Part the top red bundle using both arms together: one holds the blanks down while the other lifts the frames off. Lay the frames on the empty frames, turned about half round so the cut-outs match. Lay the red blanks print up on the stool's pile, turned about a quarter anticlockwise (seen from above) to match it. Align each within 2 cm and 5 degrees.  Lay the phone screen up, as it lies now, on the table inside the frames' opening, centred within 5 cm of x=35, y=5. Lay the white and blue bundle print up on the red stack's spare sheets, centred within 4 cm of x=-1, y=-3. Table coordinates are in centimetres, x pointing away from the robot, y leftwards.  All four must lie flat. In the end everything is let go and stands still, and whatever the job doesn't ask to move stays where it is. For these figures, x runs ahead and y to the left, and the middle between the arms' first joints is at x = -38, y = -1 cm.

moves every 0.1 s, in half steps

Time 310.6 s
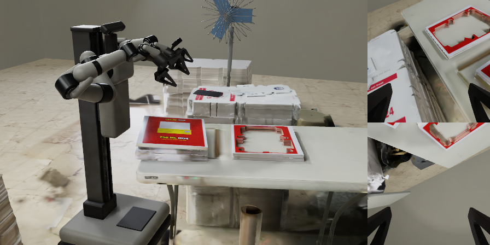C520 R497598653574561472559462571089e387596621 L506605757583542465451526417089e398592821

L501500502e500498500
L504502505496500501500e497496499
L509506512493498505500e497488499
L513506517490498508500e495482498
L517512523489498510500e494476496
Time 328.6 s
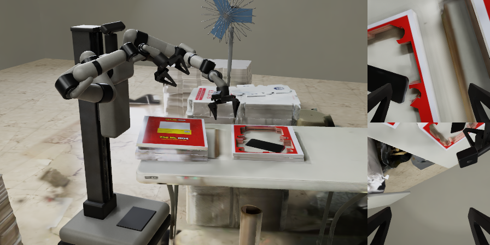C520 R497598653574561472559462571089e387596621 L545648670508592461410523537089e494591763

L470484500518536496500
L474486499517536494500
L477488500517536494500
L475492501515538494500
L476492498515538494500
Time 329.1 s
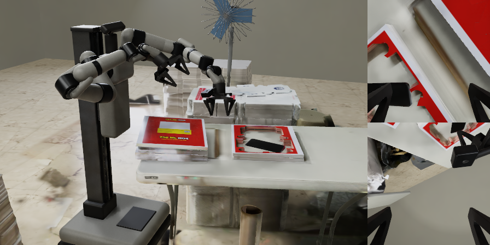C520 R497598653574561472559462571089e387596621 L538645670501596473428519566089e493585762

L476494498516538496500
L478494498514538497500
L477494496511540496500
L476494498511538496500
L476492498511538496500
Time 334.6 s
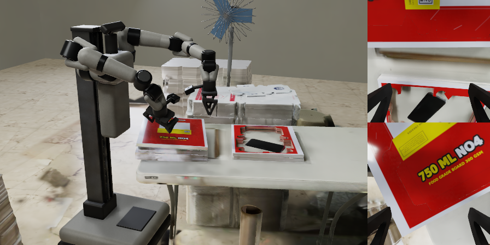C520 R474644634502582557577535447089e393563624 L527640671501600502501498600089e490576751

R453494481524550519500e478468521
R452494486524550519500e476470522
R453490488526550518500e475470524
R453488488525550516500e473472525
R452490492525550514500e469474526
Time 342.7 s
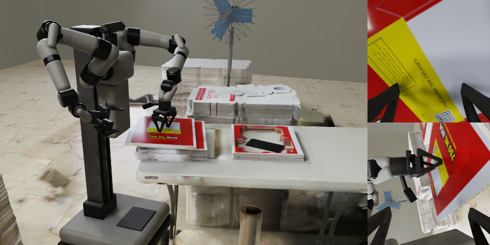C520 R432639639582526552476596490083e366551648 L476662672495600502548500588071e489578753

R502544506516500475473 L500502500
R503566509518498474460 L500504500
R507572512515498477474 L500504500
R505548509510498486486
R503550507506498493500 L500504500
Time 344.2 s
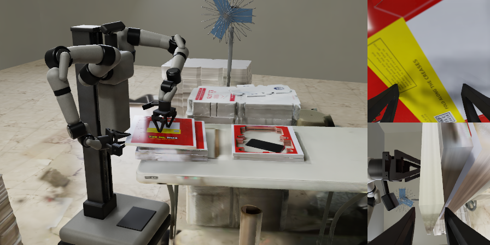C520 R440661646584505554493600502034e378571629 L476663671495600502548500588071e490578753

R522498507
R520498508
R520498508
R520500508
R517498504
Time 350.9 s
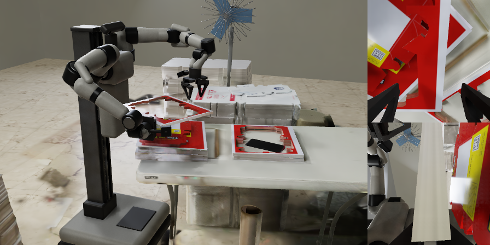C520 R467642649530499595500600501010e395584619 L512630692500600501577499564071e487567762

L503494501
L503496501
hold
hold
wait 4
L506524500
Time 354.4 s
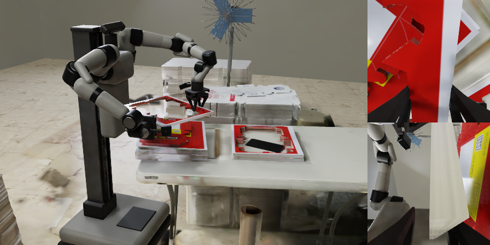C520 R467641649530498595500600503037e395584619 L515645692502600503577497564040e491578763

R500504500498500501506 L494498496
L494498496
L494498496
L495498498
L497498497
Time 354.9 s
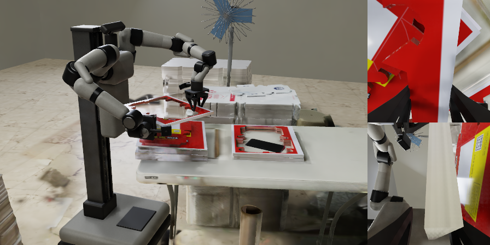C520 R467641649530498595500600503040e395584619 L514645691501600502577498564040e491578763

hold
R481500484498506501500
R462500467500510500500
R449500455500514500500
R449502459501514502500
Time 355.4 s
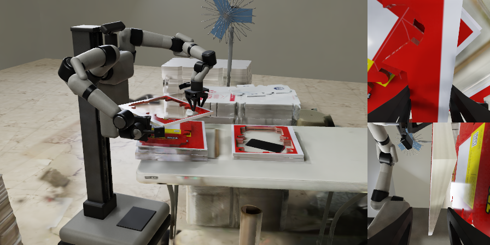C520 R461640643537498593501600502040e391580621 L514645691501600502577498564040e491579764

R469492467485506495492 L509514518492486496490
R491482476471496485492 L517528534483474496490
R506470483464492479495 L522528537485466499490
R509470479464492479500 L528520530494460500490
R506472476464492479500 L522504509496460500490
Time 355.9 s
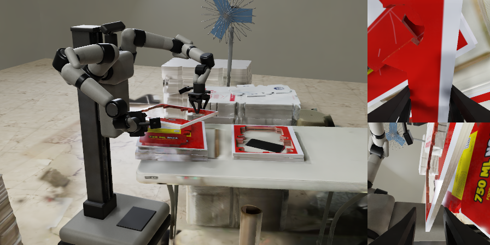C520 R459637638535513593511598481031e386572623 L518650697504600495560502580040e490582776

R505474479464492479500 L512496498498464501490
R506474481464490479500 L518496502502462499490
R506474481464490479500 L522494507503462497490
R504476483466488478500 L525494510507462495490
R503476486468486478500 L523496511509462497490
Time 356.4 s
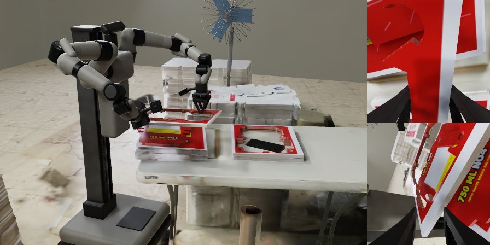C520 R460631633532535588531584456031e381566627 L521650694503600492530507595040e489580778

R504480488468484478500 L522496509510462498490
R505480492470484477500 L521494509508464499490
R504482492472482476500 L521494509507462497490
R502484493472480476500 L520494508508462499490
R502484493474480476500 L520494508510464498490
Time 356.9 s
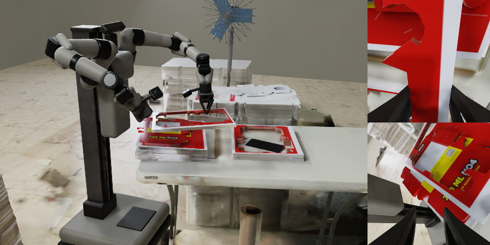C520 R461626631527552581556560443031e377561631 L526649694505600495492505600040e489579778

R502482493476478475500 L522494507510462498490
R500486494476478477500 L520494503509462501490
R499486496478478476500 L522494502507464502490
R499488498480476475500 L525496505507464502490
R499490496480476475500 L527496503507462502490e501488474
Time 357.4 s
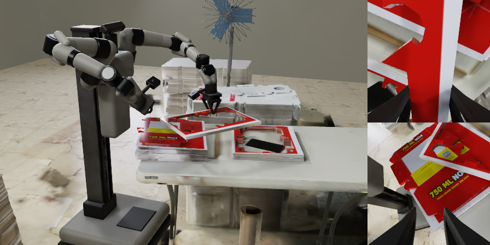C520 R462623629524562575578533447031e375559633 L533649694505600499458503591040e489579774

R497494497481474477500 L529498502507462502490e501488470
R497494497481474477500 L533494498504464500490
R501496497481474477500 L539496496503464501490
R501498497482474479500 L542500499501462502490
R505502496480474480500 L543504506500462504490
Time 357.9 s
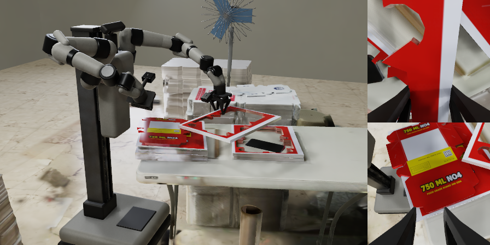C520 R462621629521570569593508464031e374559633 L543650694505600501430503571040e491579767

R509502497480474480500 L540508509500464506490
R516502503482472479500 L542510510500462506490
R518502504481472477500 L538512511502462506490e504506464
R522506507481470477500 L535520508502462506490e504508458
R524508508482470479500 L537522503501464502490
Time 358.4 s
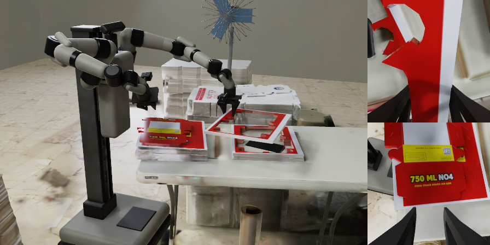C520 R466622630519577561598485489031e377561631 L554655697500600501409500542040e492583759

R528510511483470478500 L536528493499464498490
R526510514483470478500 L536534489499464496490
R524510512487474481500 L531550486500470494490
R524508512490478485500 L524562485500474496490
R521508509491480486500 L519568487500478496490
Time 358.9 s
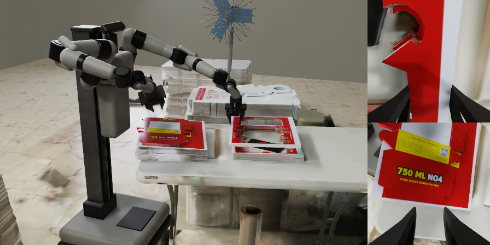C520 R472624633519582555594469514031e382564627 L561668696501600501401501514040e493591748

R525510514490474485500 L510538488499488496490
R528512519487470481500 L505506490
R532514524489466481500 L508488493
R532514524489466483500 L509486495
R535516525490464485500 L509488497
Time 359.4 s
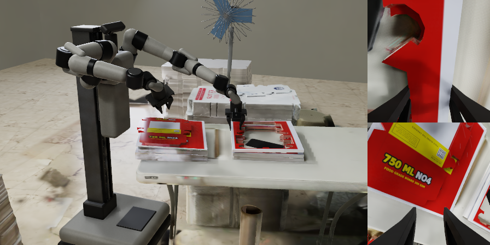C520 R479627637517585550581458542031e389570623 L561672696501600501401501510040e493594745

R533518531491462486500 L509488497
R534520534490462489500 L507490497
R532524535486464492500 L503492497
R533524537483464496500 L501496497
R531524538482464496500e558556489
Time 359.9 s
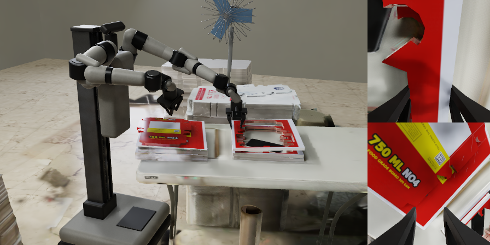C520 R488632645509589544560460569031e402580619 L562671695502600500401502511040e492594745

R532524541482464496500e560552495
R530530546482462498500
R531534548480462499500
R536526544477466496500
R534526547477466496500e568502522
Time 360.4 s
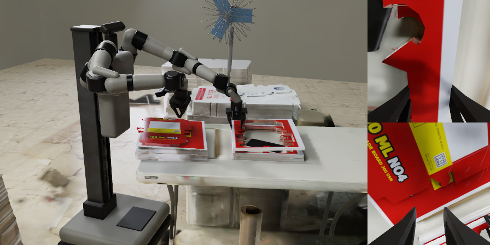C520 R495639655500596528534474590031e417590620 L562671695503600501401503511040e492594745

R533528548477466496500e570492527
R533520543477470496500
R532512539479474495500
R523518532482478498500
R511514517491488499500e526478518
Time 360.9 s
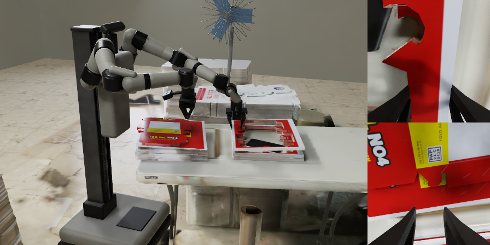C520 R502644665498599512513488598031e430591626 L562671695503600501401503511040e492594745

R509512512491490499500e520468518
R514502508489490498500
R514502516490490497500
R506510515493490498500
R503512509492490501500e514478516
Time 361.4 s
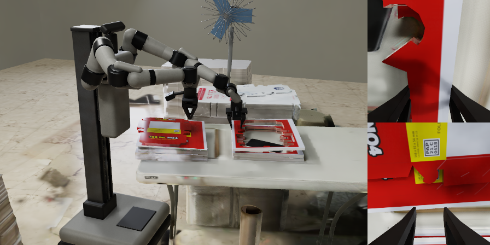C520 R505646667499600505507495600031e435587629 L562671695503600501401503511040e492594745

R505512509492492501500e516472520
R510504511493492498500
R510498511494494496500
R504502505497496499500
Re504492505
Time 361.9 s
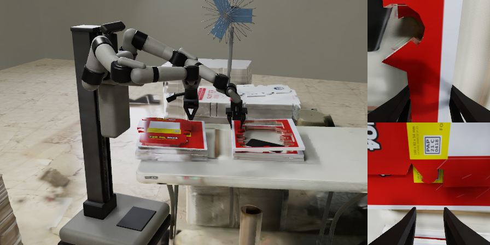C520 R506647669500600501502499600031e437584632 L562671695503600501401503511040e492594744

Re501492504
hold
hold
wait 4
R506530498500498504500 L505506507501502502490
R514560497499498509500 L507512514501504502490
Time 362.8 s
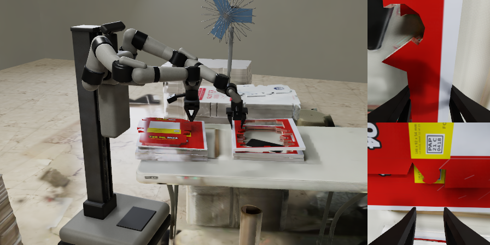C520 R507650668498600500501500600031e439585633 L563671696503600501401503511040e492594744

R512560504502498510500 L504514516
R507558508504498505500 L496520506
R508560505 L496520501
R501556504e508534504 L497518499
R490534508e500512500 L500512500
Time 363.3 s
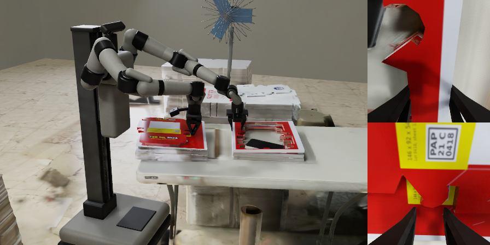C520 R508665668495600501500499600031e443595635 L563674697502600501401502512040e493595745

R491506505 L500508500
R485498501 L498508501502502499524
R476500498 L498508501500502500524
R473500497 L498508501500502500522
R473498497 L493508498501502502505
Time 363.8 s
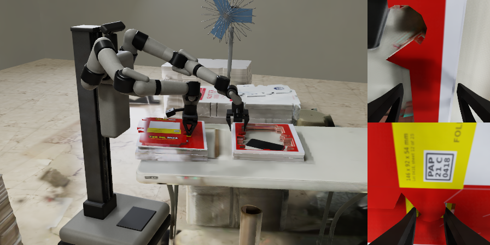C520 R503666668495600500499500600031e439594632 L564674697504600501401504512062e493595745

R483498500501502502469 L493484498
R494500500501504502469 L496466500
R500500500500502500480 L498456501
R501500502502502499480 L498470507
R501500502502502499480 L488484509501498508500
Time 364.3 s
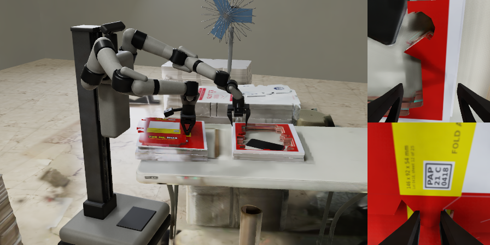C520 R502665668494600500499499600021e438593631 L566666696508600500401507514062e493592746

L484486508502498510500
L486484507502498510500
L489482504501498508500
L487486505501498508500
L485488506501498508500
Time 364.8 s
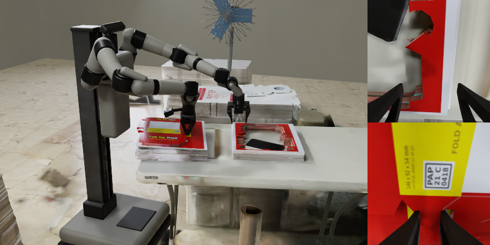C520 R502665668494600500500499600021e438593631 L566663696507600500401507514062e493590746

L485486506501498508500
L485490506501498508500
L488496507501498508500
L486502507501498508500
L485504506501500508500
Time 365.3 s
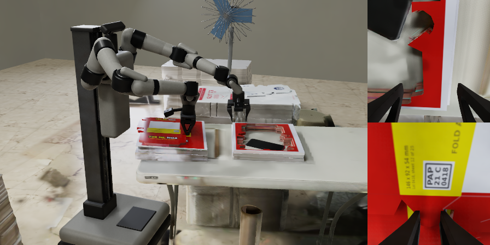C520 R502665668495600501500499600021e438593631 L565660696507600500401507514062e493589747

L486504507503500507500
L488504507503498507500
L487502505501498508500
L493500503
L494500502
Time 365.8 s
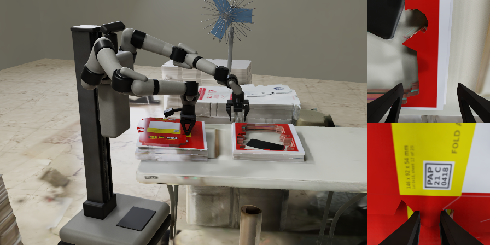C520 R502665668495600501500499600021e438593631 L564661697504600501401504513062e493588747

hold
hold
hold
hold
R499498481498516501490 L505474513497488491506
R497500463498532501490 L509450529490478480506
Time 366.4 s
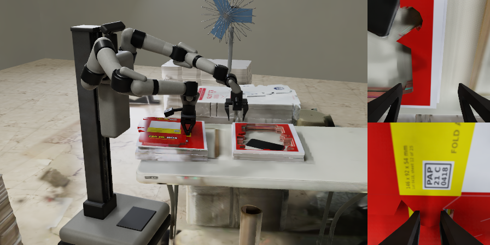C520 R502665668495600501503499600021e437593631 L562660697502600500400502510064e493588749

R492500450496542501490 L526464542489472470510
R484500451497540503490 L535496555491468469507
R481500454497540503490 L526520559489468476510
R480500452496540501490 L521522556486468480507
R479498455496540501490 L526510559485468478510
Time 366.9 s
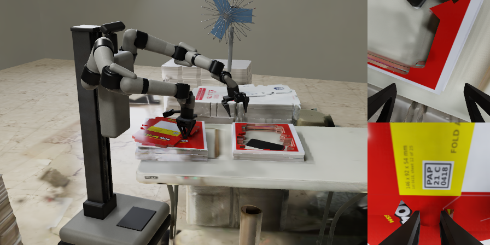C520 R500665656495600501542501591021e427588626 L566656708524597490405521479079e493591767

R479498455498540501490 L526506565485468478507
R475498456498540501490 L523506573486466480509
R472498459497540503490 L524504581488466479507
R470498466499538503490 L522500583490468480500e483540564
R471498468496536501490 L521498584490470480500e480534561
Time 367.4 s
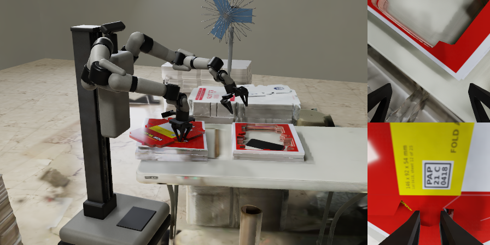C520 R494665647495600501570502571021e418584623 L570655724540590485417529451089e491602783

R478498474496526501490 L519494563494478485500
R479498478499524503490 L520490565496480484500
R476498477499528503490 L519488570494478483500
R476498475496526501490 L520488571494476483500
R475498479496524501490 L520494578497476486500
